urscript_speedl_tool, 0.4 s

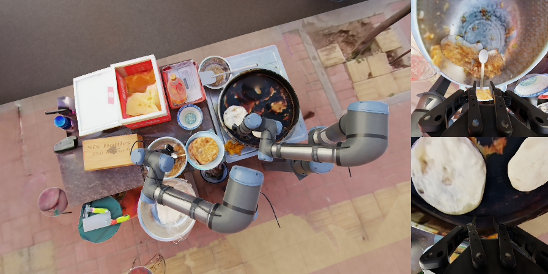R 207 1208 210, -9 99 -6, 78 3 -62, 44. L -191 1118 67, 41 91 7, -16 0 99, 34. Camera 1250, -1 99 16, 100 1 0

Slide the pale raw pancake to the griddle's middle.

speedl(in_tool([0.015, -0.020, 0.031, 0.00, 0.00, 0.00]), a=5) # right
rq_move(125) # right
speedl(in_tool([0.000, 0.000, 0.000, 0.00, 0.00, 0.00]), a=5) # left
rq_move(156) # left
